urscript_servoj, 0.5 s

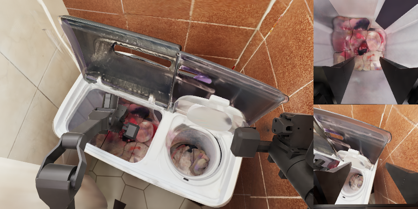R joints 0 69 74 -44 1 1, 352 -235 288, 77 -1 -63, -2 -100 0, 86. L joints -3 138 85 -24 8 16, 462 182 -103, 21 -16 -96, -35 -94 8, 57. Camera 201 14 708, 43 2 -90, 4 -100 0
servoj([-0.0074, 1.2129, 1.2928, -0.7675, 0.0133, 0.0114]) # right
rq_move(1) # right
servoj([-0.0538, 2.4080, 1.4833, -0.4192, 0.1467, 0.2780]) # left
rq_move(86) # left

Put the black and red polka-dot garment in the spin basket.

rq_move(0) # right
servoj([0.0655, 2.6541, 1.5343, -0.2909, 0.0843, 0.4538]) # left
rq_move(81) # left
